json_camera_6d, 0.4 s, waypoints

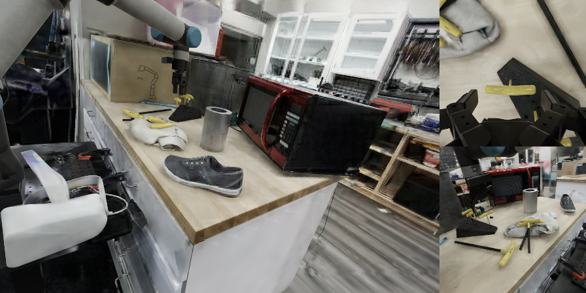R -210 -266 1059, -14 95 28, -48 -31 82, 85. Camera 325, 19 -91 -37
{"arm": {"position": [-0.210, -0.266, 1.059], "rotation": [-0.865, 0.025, -0.502, -0.484, -0.311, 0.818], "gripper": 0.085}}

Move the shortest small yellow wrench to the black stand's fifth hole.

{"arm": {"position": [-0.214, -0.236, 1.069], "rotation": [-0.867, 0.021, -0.498, -0.479, -0.315, 0.820], "gripper": 0.085}}
